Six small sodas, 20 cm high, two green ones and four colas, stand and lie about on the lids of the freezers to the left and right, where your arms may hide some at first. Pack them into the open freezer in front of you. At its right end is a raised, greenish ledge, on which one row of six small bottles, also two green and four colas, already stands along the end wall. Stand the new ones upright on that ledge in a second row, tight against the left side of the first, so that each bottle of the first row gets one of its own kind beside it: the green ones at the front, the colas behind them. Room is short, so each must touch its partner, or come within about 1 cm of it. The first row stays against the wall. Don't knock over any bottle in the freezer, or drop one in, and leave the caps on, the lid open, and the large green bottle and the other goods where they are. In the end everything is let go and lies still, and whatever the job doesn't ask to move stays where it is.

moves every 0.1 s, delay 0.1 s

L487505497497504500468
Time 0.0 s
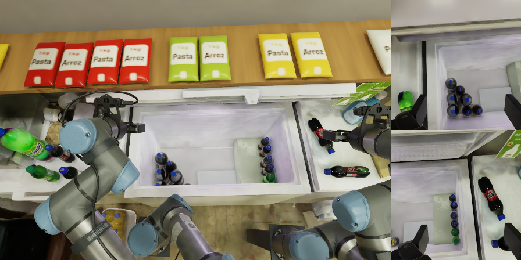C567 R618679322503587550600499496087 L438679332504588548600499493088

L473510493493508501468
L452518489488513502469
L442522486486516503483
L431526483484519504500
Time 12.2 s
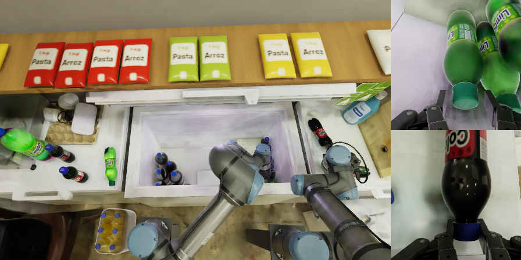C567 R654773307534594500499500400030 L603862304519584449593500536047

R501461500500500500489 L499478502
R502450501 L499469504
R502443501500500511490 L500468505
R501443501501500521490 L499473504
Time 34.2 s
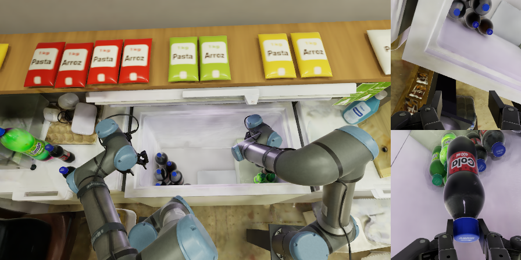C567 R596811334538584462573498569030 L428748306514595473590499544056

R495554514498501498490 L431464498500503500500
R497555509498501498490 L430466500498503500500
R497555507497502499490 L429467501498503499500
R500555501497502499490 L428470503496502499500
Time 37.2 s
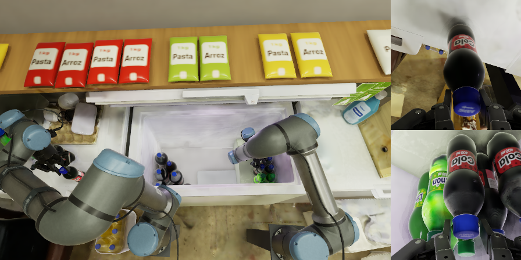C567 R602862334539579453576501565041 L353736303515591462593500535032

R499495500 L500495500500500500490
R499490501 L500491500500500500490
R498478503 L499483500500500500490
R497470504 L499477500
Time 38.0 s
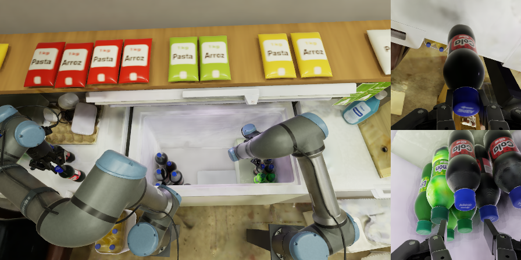C567 R601850335539579453576501565046 L353728303515591462594499535030

hold
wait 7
R501487497501498501500 L514499500500498500490
R502475495502497501500 L528498500501497500490
R504455492503494502500 L551498500501495499490
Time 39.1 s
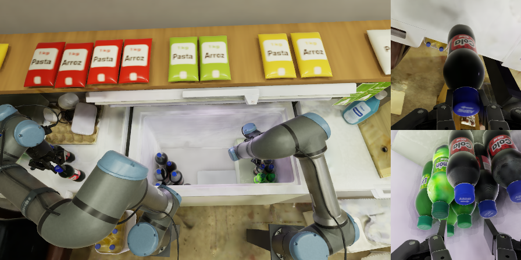C567 R602847335539580454575501566046 L356727303515591462593500537030

R504446491503493503500 L561499500502494499490
R505434488504491504500 L574500501501492499490
R506430487504490504500 L577502501502492499490
R508426486504490504500 L580507502502491499490
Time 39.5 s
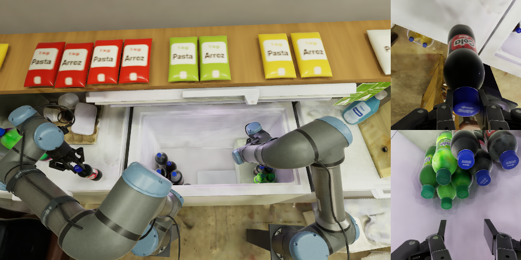C567 R603826331540583461568501573046 L378726303519592465590498544030

R508427487504490505500 L579511502502492499490
R510427486504490505500 L578518503501492499490
R512428486504490505500 L577523503501493499490
R517428486504491505500 L574530506502493499490
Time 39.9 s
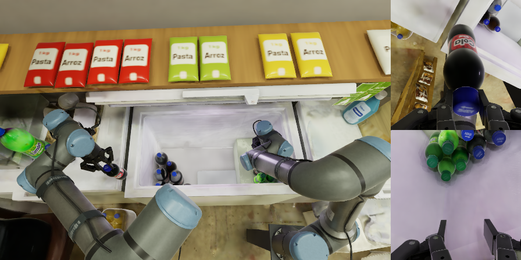C567 R606799326540587471558501581046 L407731304523592470585496553030

R519429486504491505500 L573533507502493499490
R523430486504491505500 L570538510501495499490
R524431486503491505500 L569540512501496500490
R526433486503491505500 L566543514
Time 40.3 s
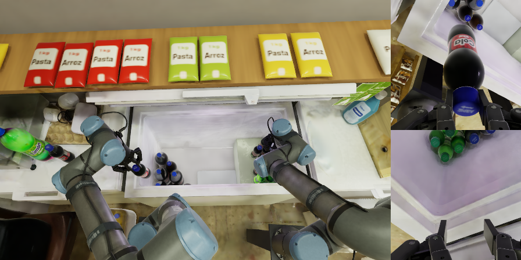C567 R613773321537591480549500587046 L434743307526593473580494559030

R526434487502491505500 L566545513
R523442489502492505500 L564547513
R520449491502494505500 L564547513
R515462492502495504500 L564547515499502499490
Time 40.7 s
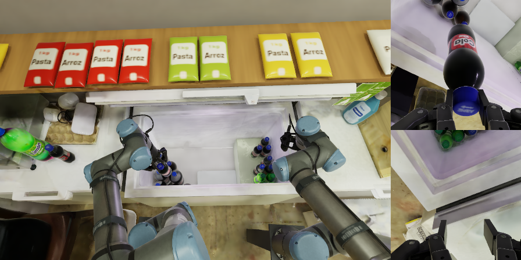C567 R622750316533593486539500592046 L458759312526593474580494560030

R512470494501496502500 L564547515498503499490
R506485497 L564547516498503500490
R503494500 L563547515499503500490
R501500500 L563546517499503500490
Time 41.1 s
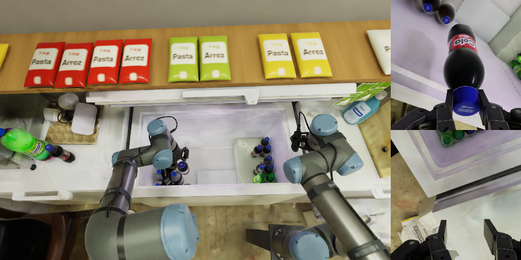C567 R626740314531594488535500594046 L481776318526593472581495558030

L563546517499504500490
L563547518498504500490
L563547517499504500490
L563547518498504500490
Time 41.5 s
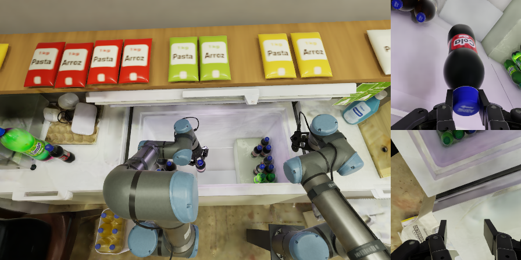C567 R626740314531594488535500594046 L504793324524592470584496554030

L563547517499504500490
L563547518498504500490
L562547516499504501490
L563547517499504501490
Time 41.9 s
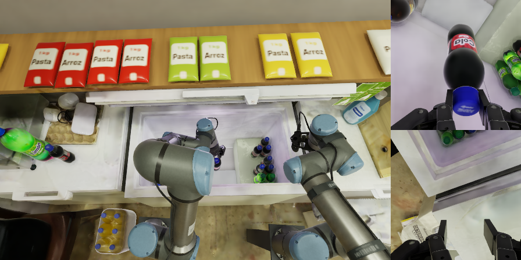C567 R626740314531594488535500594046 L527810331522592467587497549030

L562547516499504501490
L562547517498504500490
L562547517498504500490
L562548517498505500490
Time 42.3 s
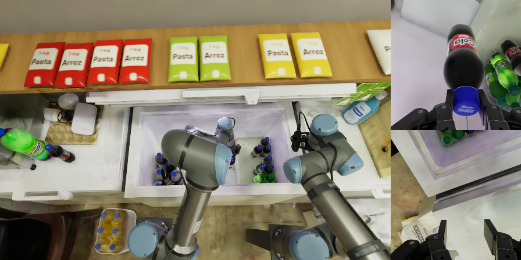C567 R626740314531594488535500594046 L550826338520592465589498545030

L562548516499505501490
L561548516498504501490
L560547515498504501490
L552542514498503500490
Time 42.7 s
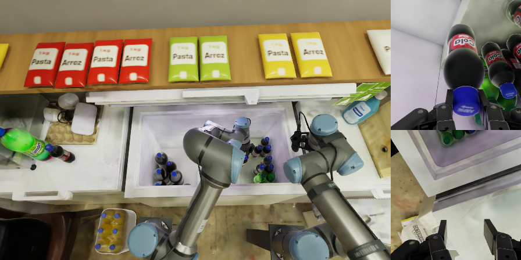C567 R626740314531594488535500594046 L573843345517591463592499539030

L546537511499503500490
L534528508
L528523506499502501490
L513513502
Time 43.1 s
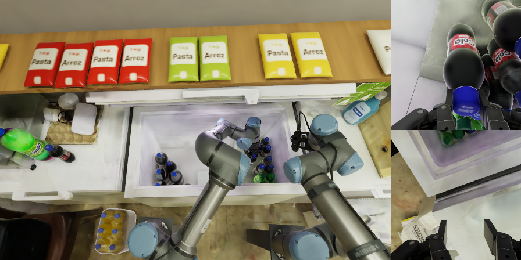C567 R626740314531594488535500594046 L590855350516591462593500536030

L505507500
L499503497
L500502499
L499502499
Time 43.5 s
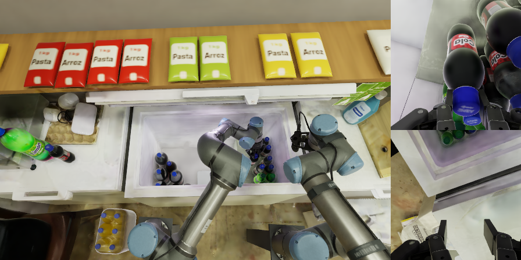C567 R626740314531594488535500594046 L592858350514591461593500536030

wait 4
L505502499
L510504499
L516507498
L518508498501500500490
L518508497
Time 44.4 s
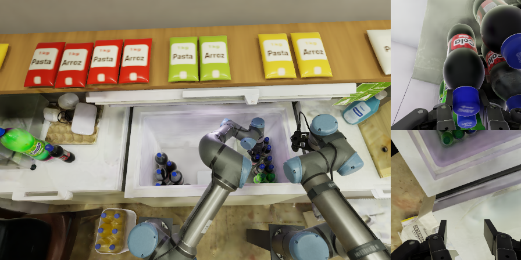C567 R626740314531594488535500594046 L596860349515591461593500536030

L517508498
L512506499
L508505499
L503503499500500500516
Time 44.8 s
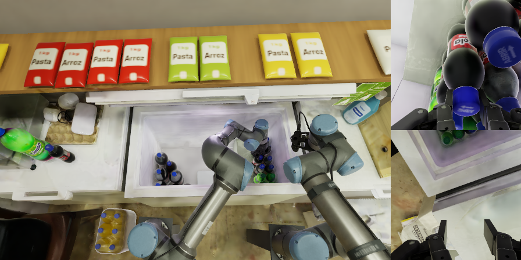C567 R626740314531594488535500594046 L601862349515591462593500536030

L502502499500500500516
L500501499500500500516
L500500500500500500509
L500495500
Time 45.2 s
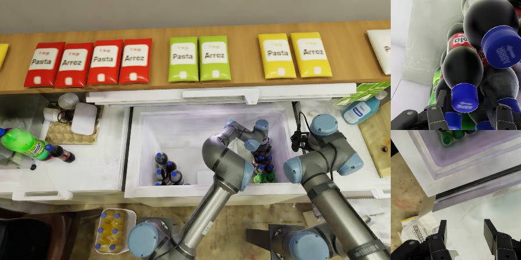C567 R626740314531594488535500594046 L602863349515591462593500536046

L500489501
L500477502
L500468504
L499468503
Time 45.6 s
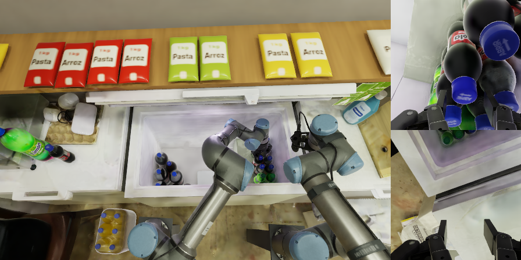C567 R626740314531594488535500594046 L602858349515591462593500536046

L499472503
L499484502
L500491502
L500498501
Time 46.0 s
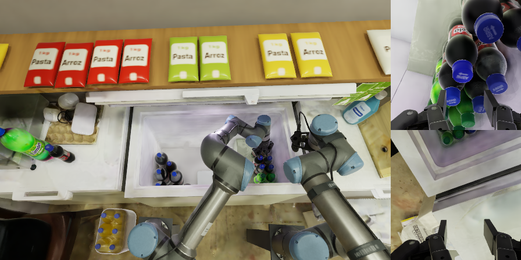C567 R626740314531594488535500594046 L601850350515591462593500536046

hold
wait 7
L487494497500496500510
L475487495500492500510
L457477492500486499510
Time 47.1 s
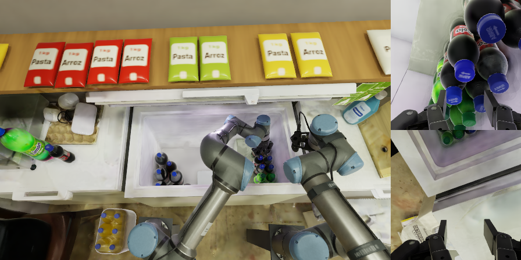C567 R626740314531594488535500594046 L599849349515591462593500538051

L448473491500483499500
L436468489499480499500
L433466490499478500500
L431464490499477500500
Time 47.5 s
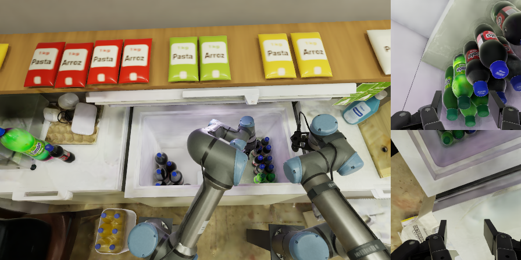C567 R626740314531594488535500594046 L579838346524591466582500557056

L431464491500477499500
L430465491500478499500
L430465491500478499500
L431465491499477499500
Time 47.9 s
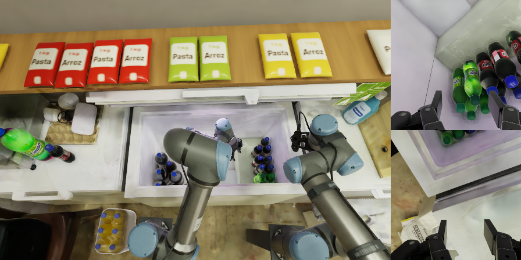C567 R626740314531594488535500594046 L553825343534591474562499578056

L431465491499477499500
L430465491499477499500
L430465491500477499500
L430464492500477498500
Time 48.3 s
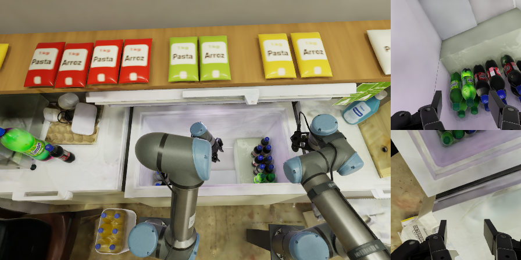C567 R626740314531594488535500594046 L527812340541590484537500593056

L430465492500477499500
L430465492500478499500
L430465491500478499500
L430465491500478498500
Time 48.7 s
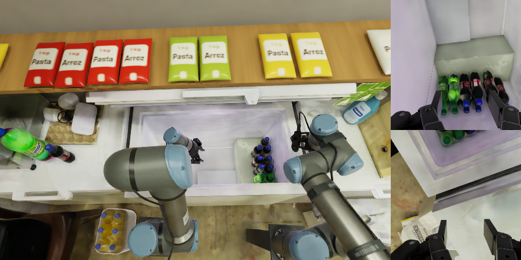C567 R626740314531594488535500594046 L501799337545589497509499600056

L430465491500477498500
L430465491500477499500
L429465491500477499500
L429465491500478499500
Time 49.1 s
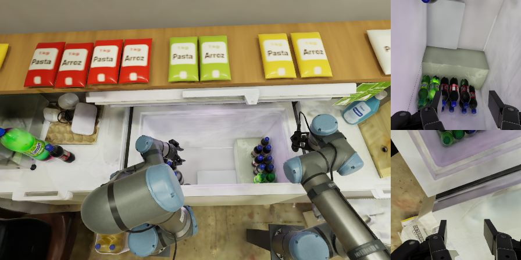C567 R626740314531594488535500594046 L475786334545589510479499598056

L429466491500478499500
L430466491500477499500
L430466491501477499500
L430465492501477499500
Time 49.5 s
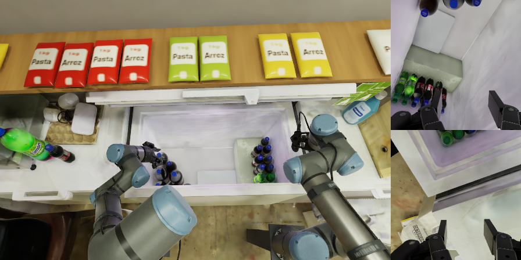C567 R626740314531594488535500594046 L448773331541588523452499588056

L429465492501478499500
L429465492501477499500
L429465492501477499500
L429465492501477499500
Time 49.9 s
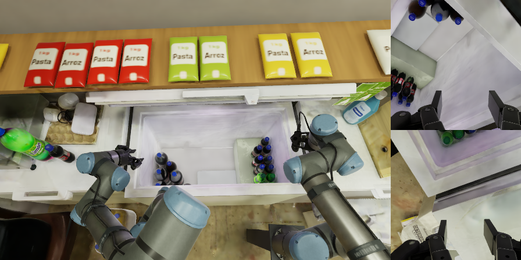C567 R626740314531594488535500594046 L425762329535587534432499573056

L429465492501478499500
L428466492501478499500
L428466493501477499500
L428467493501477499500
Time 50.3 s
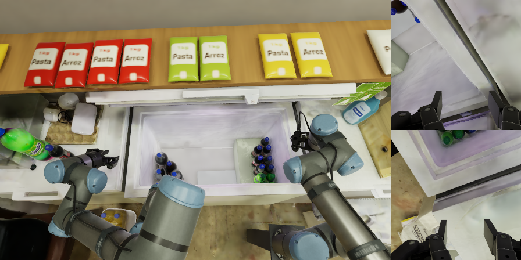C567 R626740314531594488535500594046 L395747326523587545412499547056

L428468493501477499500
L427469494501477499500
L426470495501477499500
L426473498501477499500
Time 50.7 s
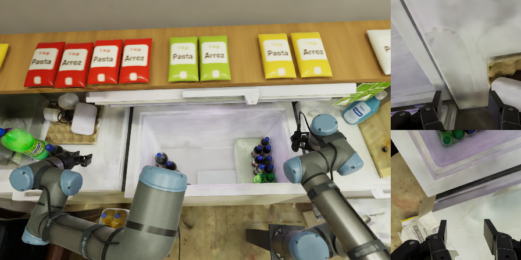C567 R626740314531594488535500594046 L372736323511586550403499523056

L426476499501478499500
L434483503501480500500
L441489505501483500500
L456496508501487499500
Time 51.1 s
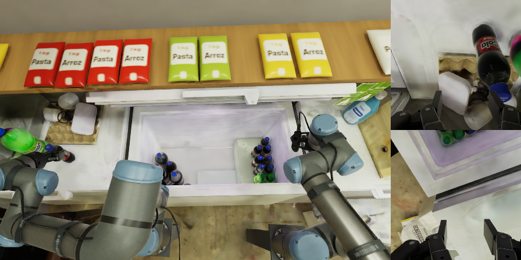C567 R626740314531594488535500594046 L343726323495585552400499492056

L464499508501490499500
L482502505500495499500
L492502502
hold
